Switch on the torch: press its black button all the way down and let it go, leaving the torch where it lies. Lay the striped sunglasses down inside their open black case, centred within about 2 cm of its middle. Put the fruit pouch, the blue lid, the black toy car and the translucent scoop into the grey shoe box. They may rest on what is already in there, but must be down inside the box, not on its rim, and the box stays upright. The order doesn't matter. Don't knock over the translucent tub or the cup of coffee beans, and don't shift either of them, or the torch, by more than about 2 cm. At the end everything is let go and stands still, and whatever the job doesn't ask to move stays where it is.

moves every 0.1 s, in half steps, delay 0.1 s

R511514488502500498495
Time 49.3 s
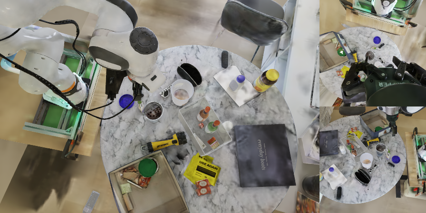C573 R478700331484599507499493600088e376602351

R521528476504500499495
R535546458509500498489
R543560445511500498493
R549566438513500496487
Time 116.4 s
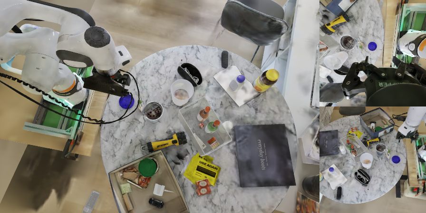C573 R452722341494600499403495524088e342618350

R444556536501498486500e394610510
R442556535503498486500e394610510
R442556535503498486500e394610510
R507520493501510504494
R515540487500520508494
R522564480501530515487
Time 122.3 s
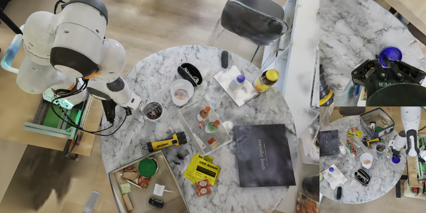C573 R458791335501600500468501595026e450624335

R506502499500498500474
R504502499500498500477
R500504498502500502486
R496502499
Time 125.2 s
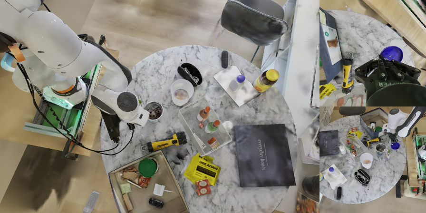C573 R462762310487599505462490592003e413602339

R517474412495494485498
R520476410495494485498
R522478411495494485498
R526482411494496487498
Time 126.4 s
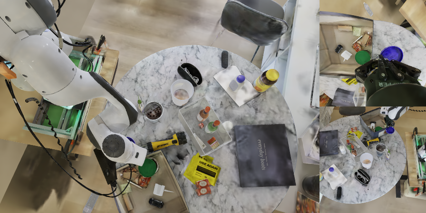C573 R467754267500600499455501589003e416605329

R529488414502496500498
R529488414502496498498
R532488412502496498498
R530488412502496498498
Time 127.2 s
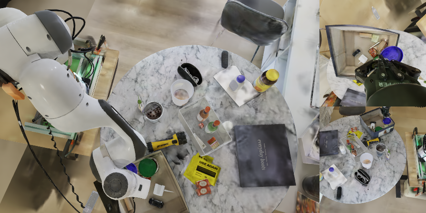C573 R471750237500600499450501587003e424612318

R536490411
R538498412502496498498
R538506412
R539526416502496498498
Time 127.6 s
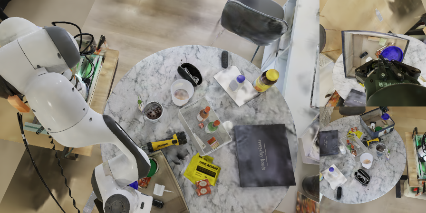C573 R472749225500600499449501586003e427617312

R538542420502494498498
R539564436503494496498
R538578450503494496498
R539588469503496496498
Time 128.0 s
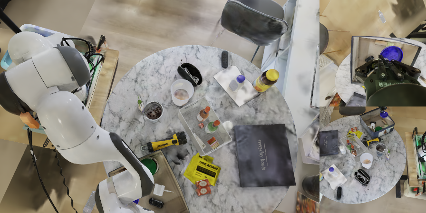C573 R473757212499600499446500584003e432626303

R538592481503496496498
R539590489499496494498
R538580493499496494498
R536564495497498493498
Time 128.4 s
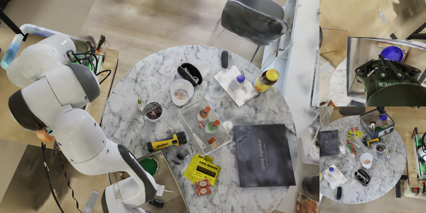C573 R474769210498600501445498583003e436634297

R535548497497498493498
R535536497497500493498
R535528499498500491498
R533522498498500491498
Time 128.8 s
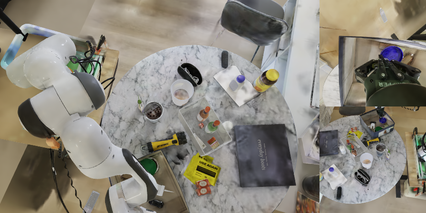C573 R474778210497600501444497583003e438640294

R533518500497500493498
R531512500497500493498
R533512500497500493498
R532512502497500493498
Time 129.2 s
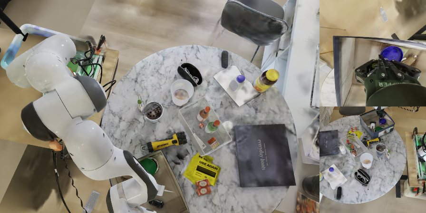C573 R474782210497600501444497583003e438643292

R532514502497500493498
R532510502497500493498
R532504502497500493498
R530500502497502493498
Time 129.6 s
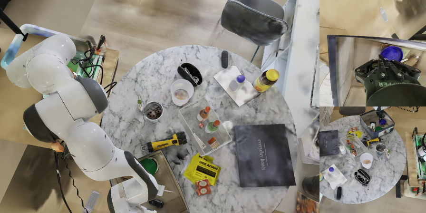C573 R474784210497600501443497582003e439644292

R530496502498502491498
R530494502498502491498
R526494503497500493517
R516496503498500498517
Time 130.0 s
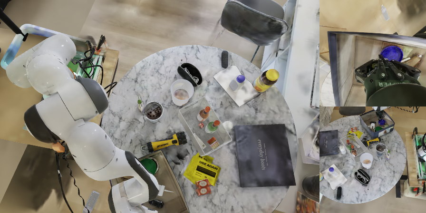C573 R477785210500600500444500583004e439644292

R507498504500500498515
R502498502500500500505
hold
hold
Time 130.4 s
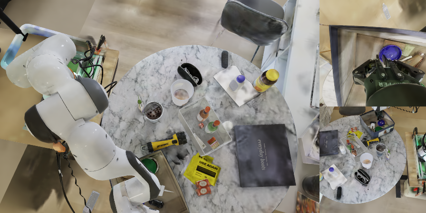C573 R478784210501600500444500583019e439644292

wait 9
R498476502
R498454502
R496420509
R492394519
R488388540
R484392558
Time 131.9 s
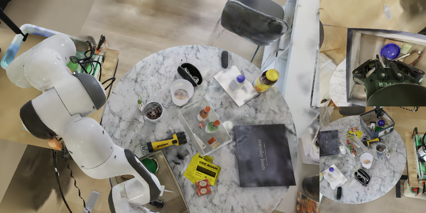C573 R480775208503600499444503583019e438639294

R480408580503508505500
R477424593503516505500
R475442605505528507500
R474454609503536507500
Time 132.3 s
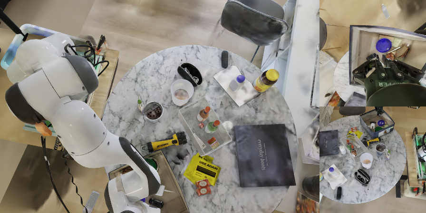C573 R481762216503600499446503584019e435629302

R474466611503542507506
R476474611501544504506
R477478608499546504507
R479480606497546504500
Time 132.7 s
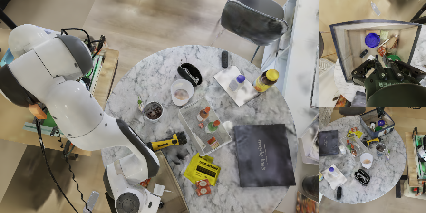C573 R480758231502600501463499593025e433621311

R479480606497546504500
R481480604498546502500
R481478604498546502500
R480476602498546502500
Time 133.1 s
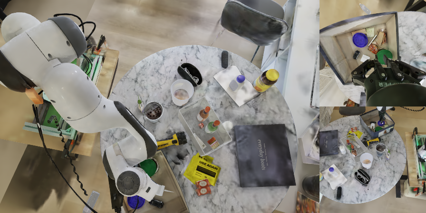C573 R479757248501600502487499599027e430614320

R480476600498546502505
R482476600496546501505
R485476599496546501506
R485476599496548499500
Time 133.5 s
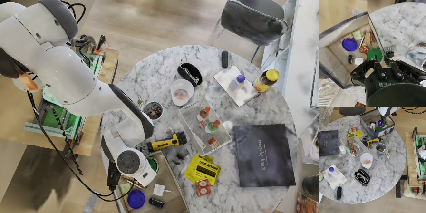C573 R479756261500600501506499600032e426610326

R485476599498548500500
R485476597498546500500
R485476595498546500500
R487476595496546499500
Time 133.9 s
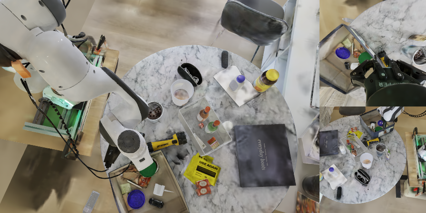C573 R478754278500600501531499595034e420606333

R487476595496546497505
R489476598496546497505
R491476598498548498506
R493476598498548498500
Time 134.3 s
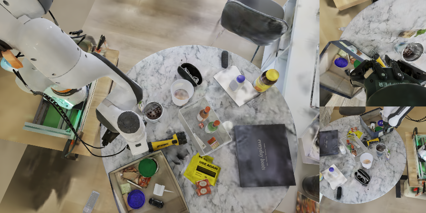C573 R477753292499600501551500586040e413603337

R493478597498546498500
R493478597496546497500
R493478597496546497500
R494478595496546497500
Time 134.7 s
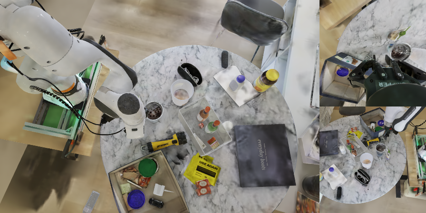C573 R477751307499600501569500573041e406601341

R494478595496546497505
R494480593496546497505
R492482590496546499506
R492484582498542500500
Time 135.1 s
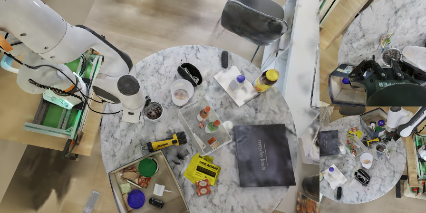C573 R477750319500600501581500558046e402600345

R493486566498536500500
R493494554498528498500
R495498544500522498500
R497502538500518498500
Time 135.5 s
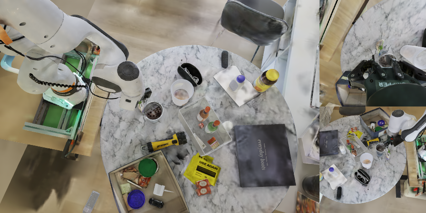C573 R476749329500600500589500546048e398600348

R498504532500516498500
R499504528500514500500
R500508520500510500500
R502512513498508500500
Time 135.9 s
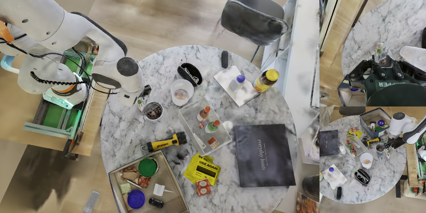C573 R475750334500600500591500541048e398600349

R502516509498508498500
R503520507500506500500
R503518505
R505514503
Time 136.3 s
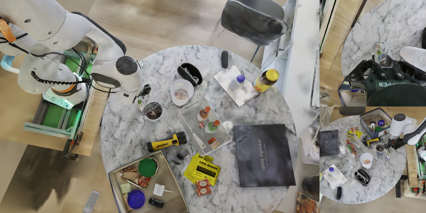C573 R475752335501600500592500540048e399600349

R505510503
R507506504
R507504504
R508504502
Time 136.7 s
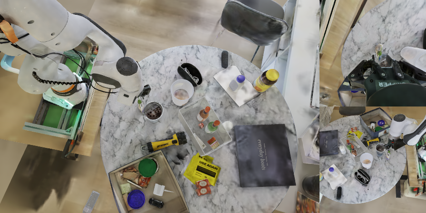C573 R475753335500600500592500540048e401600348

R507504504
R507502504
R507502504
R506500501
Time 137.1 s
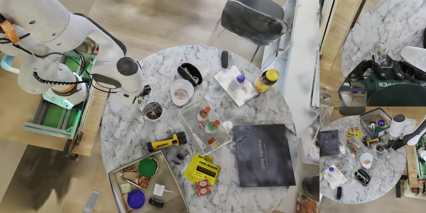C573 R475753335500600500592500538048e402600348

hold
hold
hold
hold
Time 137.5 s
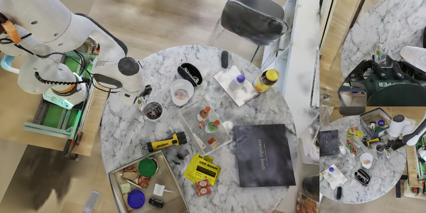C573 R476753335500600500593500538048e404600348

hold
R498516500
R498534500
R498534500
R498542502
R498542500
R500540500
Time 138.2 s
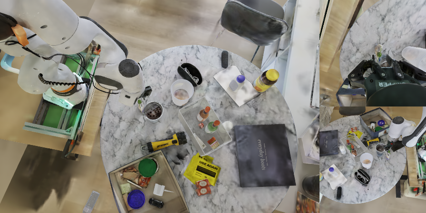C573 R476758335500600500593500538048e408601347

R502538498
R504528499
R504524499
R505522497
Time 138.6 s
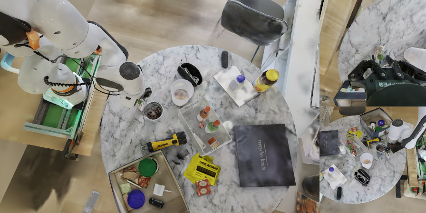C573 R475763335500600500593500538048e415602346

R503522496
R503520496
R501516496
R501510496
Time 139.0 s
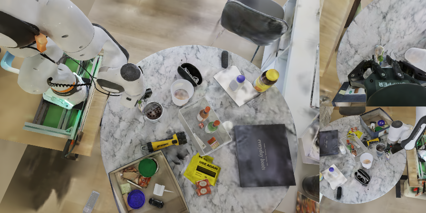C573 R476765335500600500593500537048e418603345

R501504496
R503502496
R503498496498500498460
R501496496498500500460
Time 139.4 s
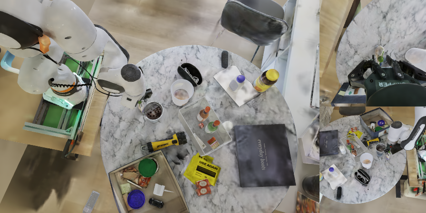C573 R476766336500600500593500537047e420604345

R499496496498500500460
R497496495498500500465
R497496493500500500475
R497496493500500500481
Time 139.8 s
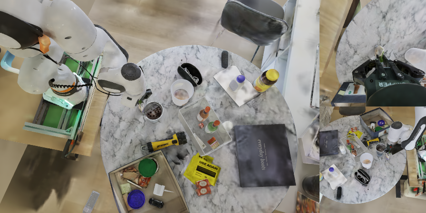C573 R476766336500600500593500538019e420604344

R497496493500500500481
R497496493500500500481
R497496493
R497496493
R497496493
R497496495
R496498497
R498498500
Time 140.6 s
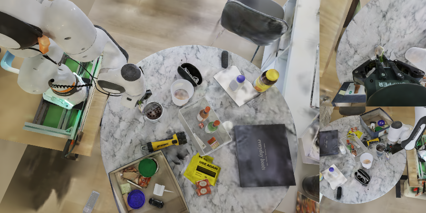C573 R476766335500600500593500537019e420604344

hold
hold
hold
hold
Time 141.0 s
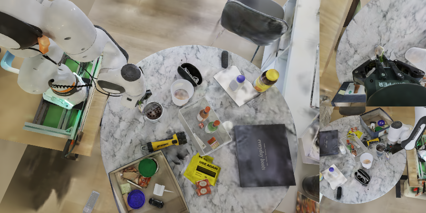C573 R476766335500600500593500538019e420604344

hold
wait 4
R495476503
R495454505
R494414511
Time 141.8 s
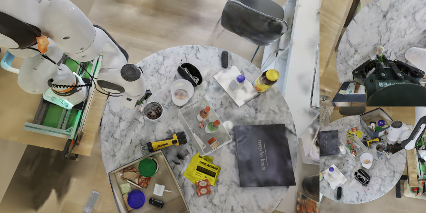C573 R476765335500600500593500537019e417603345

R491382515
R489356522
R487340526
R490340520
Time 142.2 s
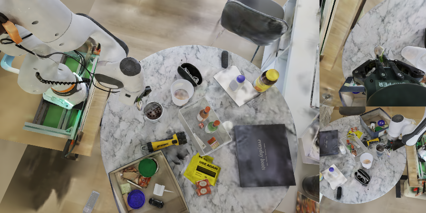C573 R475748336498600500593502537019e396601350

R494344511
R506370489
R518390471
R533422445500496498490
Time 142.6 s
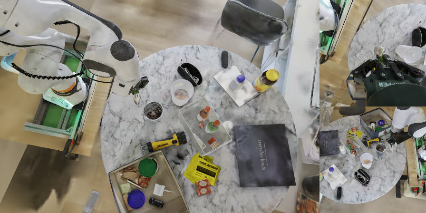C573 R474727336501600500593500538019e374602354

R542448423500492500490
R549474406500488502490
R553492398497484505490
R555506395496482507490
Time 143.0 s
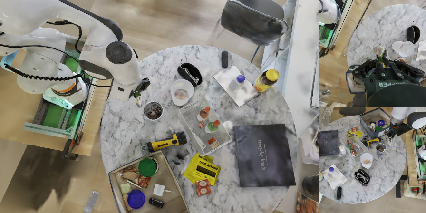C573 R478719326504600501590496543019e372603354

R560516392496482507490
R562520390496480507490
R567522387495480505490
R568524385493480505490
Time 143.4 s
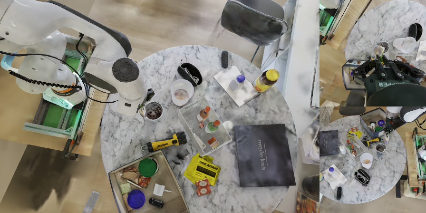C573 R482720316502600502586497550019e380601351

R568526383493480505490
R566526383493480505490
R566528381493480505490
R564528380493480503490
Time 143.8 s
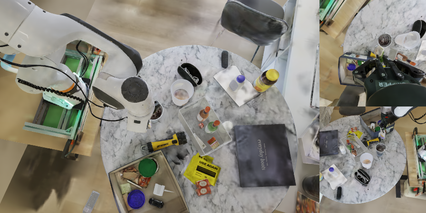C573 R488721302502600503581497559019e391600346

R564530380493480503490
R564530382493480503490
R564530384495482503490
R564532384495482503490
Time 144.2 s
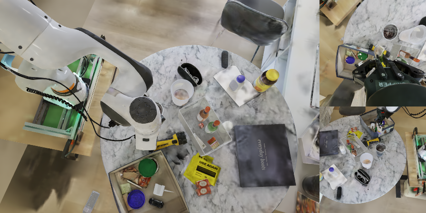C573 R494722286502600501574498568019e403601341

R562532384495482503490
R558534383497480504490
R556534383497480504490
R554534382497480505490
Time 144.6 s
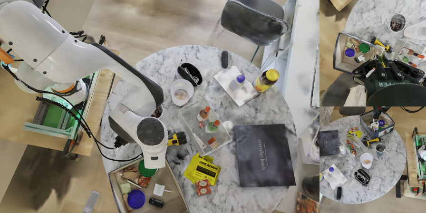C573 R499723274503600501567498574019e412603337

R551534384497480505490
R551536386499480506490
R549536387499480506490
R547538385499482506490
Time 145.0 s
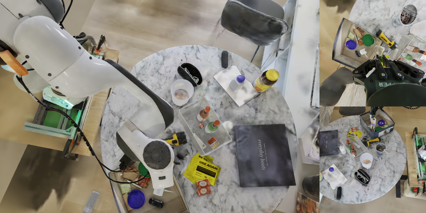C573 R503724259503600500559498580019e421607331

R547538385499482506490
R547540385499480506490
R547540385499480506490
R547546385499480506490
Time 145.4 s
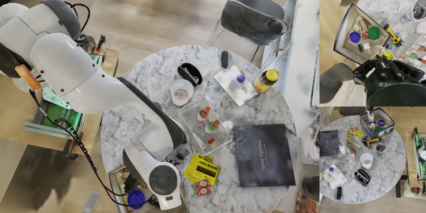C573 R507725245503600500551498586019e430612325

R549550387499480506490
R548564391499480506490
R549574396499482506490
R547592407499488504490
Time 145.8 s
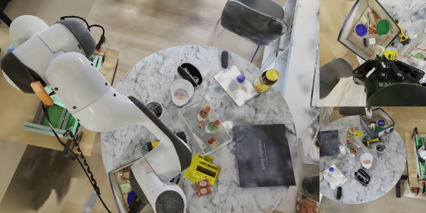C573 R511728229502600500542499591019e437621316

R543606415501492504490
R538620432
R534628443
R530630461
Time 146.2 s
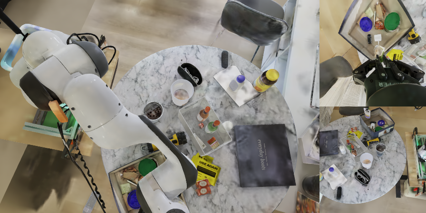C573 R513737220501600500539499592019e443629309

R528624471
R529606479
R526594483
R523582484
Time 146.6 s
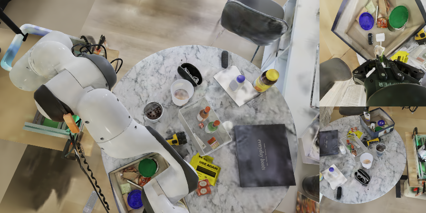C573 R514750218500600502539499592019e447638304

R521574486
R519570485
R519566485
R519560487
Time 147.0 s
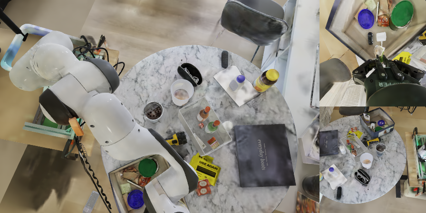C573 R514755217500600501538499592019e448641303

R519560487
R516560489
R516562489
R516558489
